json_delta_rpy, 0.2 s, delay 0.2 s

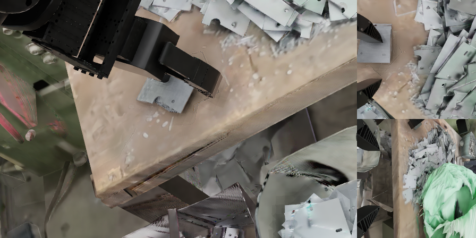R 374 -235 117, 81 11 -58, 13 -99 0, 94. L 538 27 18, 8 -10 -99, -61 -79 2, 68. Camera 72 -243 702, 49 34 -80, -12 -88 -45

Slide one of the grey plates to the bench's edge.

{"left": {"position": {"x": 2.5, "y": 3.8, "z": -0.1}}}
